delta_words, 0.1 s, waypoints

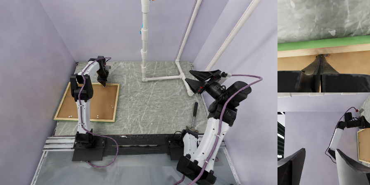R 256 433 358, -52 1 86, 0 100 -1, 52. L -270 826 576, 4 99 13, 99 -2 -14, 0. Camera 855, 2 86 52, 100 -2 0

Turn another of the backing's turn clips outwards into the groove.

R right 0 tipaway 0 open 1 L right 2 down 30 near 7 tipnear 3 cw 19 tipright 1
